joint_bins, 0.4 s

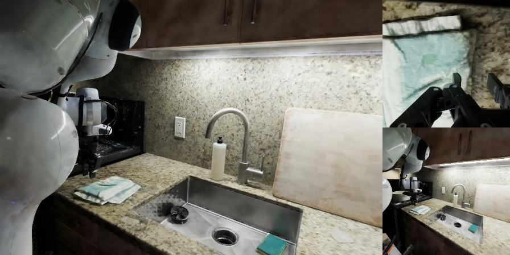R joints 17 37 29 -108 -26 139 60, 450 443 61, -1 1 -100, -3 100 1, 40. Camera -65 -314 431, 86 49 -18, 50 -86 6

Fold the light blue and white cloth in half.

129 128 127 128 129 128 128 116
